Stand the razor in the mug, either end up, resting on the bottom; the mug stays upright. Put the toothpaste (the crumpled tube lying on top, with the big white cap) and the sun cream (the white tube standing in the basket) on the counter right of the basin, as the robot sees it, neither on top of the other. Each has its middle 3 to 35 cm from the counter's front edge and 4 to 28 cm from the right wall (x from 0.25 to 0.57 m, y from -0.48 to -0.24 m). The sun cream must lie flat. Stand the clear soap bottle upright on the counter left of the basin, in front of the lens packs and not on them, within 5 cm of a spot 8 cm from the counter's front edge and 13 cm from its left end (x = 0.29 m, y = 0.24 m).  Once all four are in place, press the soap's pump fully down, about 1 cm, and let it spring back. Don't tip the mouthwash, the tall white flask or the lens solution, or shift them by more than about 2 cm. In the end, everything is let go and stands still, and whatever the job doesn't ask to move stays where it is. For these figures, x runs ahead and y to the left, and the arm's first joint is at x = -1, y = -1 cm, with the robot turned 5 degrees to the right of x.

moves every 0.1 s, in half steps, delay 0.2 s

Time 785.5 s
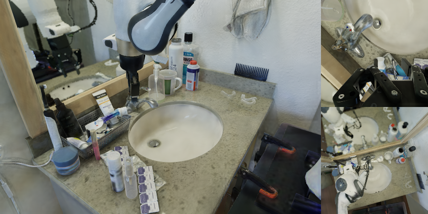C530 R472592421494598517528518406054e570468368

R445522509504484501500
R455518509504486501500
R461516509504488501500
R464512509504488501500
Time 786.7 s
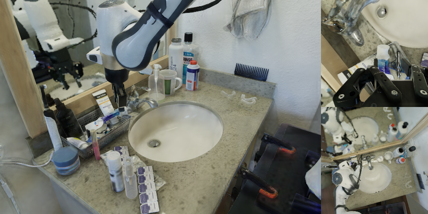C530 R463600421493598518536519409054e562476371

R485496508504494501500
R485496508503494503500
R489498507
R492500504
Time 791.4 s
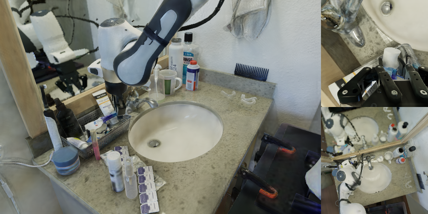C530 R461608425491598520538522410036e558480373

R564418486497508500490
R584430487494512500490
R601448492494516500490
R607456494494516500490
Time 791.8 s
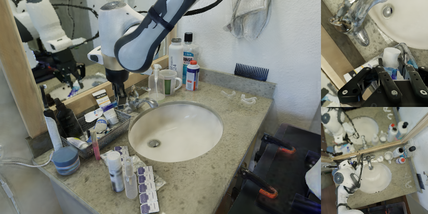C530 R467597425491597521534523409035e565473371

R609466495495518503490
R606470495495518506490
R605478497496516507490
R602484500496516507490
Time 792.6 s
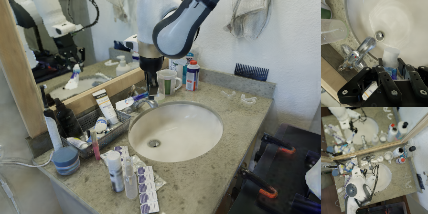C530 R495592428494598521519521404035e581461366

R593504508498516509490
R592506509499516510490
R590506511499516510490
R592506512501516508490
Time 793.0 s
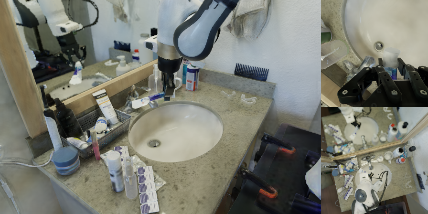C530 R510594429494598520510521403035e587458365

R591506514501516508490
R591506514502516507490
R589506518502514507490
R587506521502514507490
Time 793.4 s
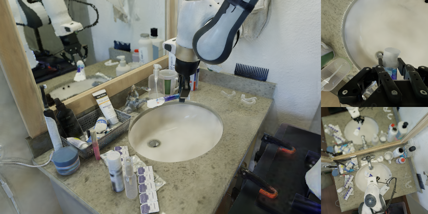C530 R524597432494598520500520402035e592456364

R585508530504514508490
R581508537504512508490
R578510545503510505490
R574512552503508505490
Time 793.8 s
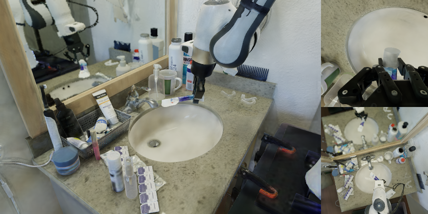C530 R539600436493598521490520403035e596455365

R568514562503506505490
R563518571503506505490
R556522579502504504490
R550528587503502503490
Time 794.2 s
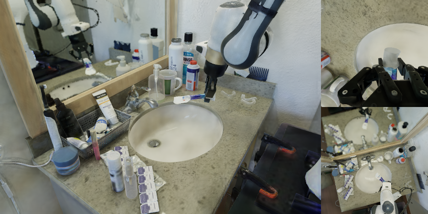C530 R549602442493597522483520404035e598456368

R539530593503502503490
R530530601
R524532604503500503490
R522532607
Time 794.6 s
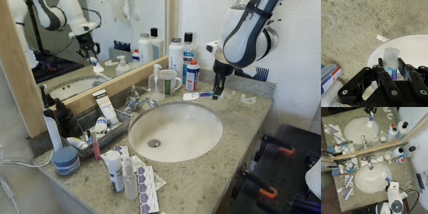C530 R558605452493597522479520404035e598458373

R522534607503500503490
R522534607502500504490
R520536603
R516536595500500503490
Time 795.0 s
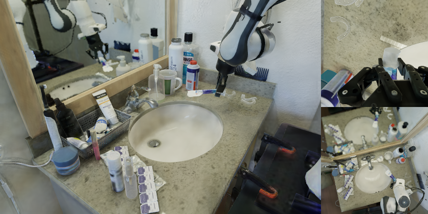C530 R564608465494597523476521405035e597462382

R511534580
R502538562
R497540547
R493538539
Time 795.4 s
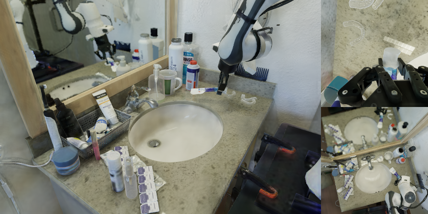C530 R568612475494597524474521406035e597466389

R494534535
R493530533
R494522529
R492520525
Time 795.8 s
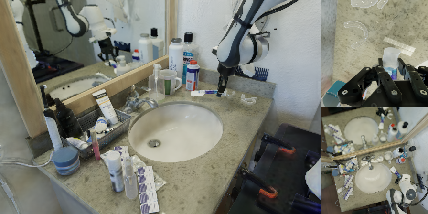C530 R569616478494597523474520406035e597469393

R491522523502496504490
R490524521503496505490
R490524521503496505490
R490518521503496503490
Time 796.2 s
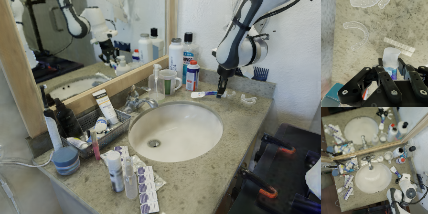C530 R569619478494597522474520406035e597471395

R490512521
R490508521
R490506521503496503490
R492506519
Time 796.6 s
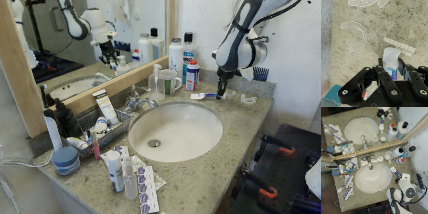C530 R569620479494597522474520406035e596472397

R491506516
R494506510
R498504506
hold
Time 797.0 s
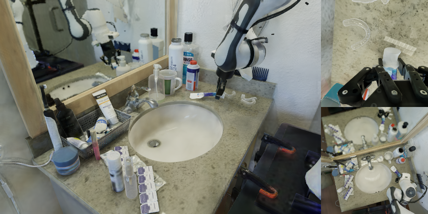C530 R568621481493597523475521406035e596473397

hold
hold
hold
hold
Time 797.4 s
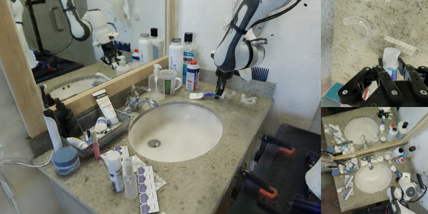C530 R568621481492597523475521405035e596474398

hold
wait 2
R500498497500500500515
R500498497500500500515
R500498497500500500515
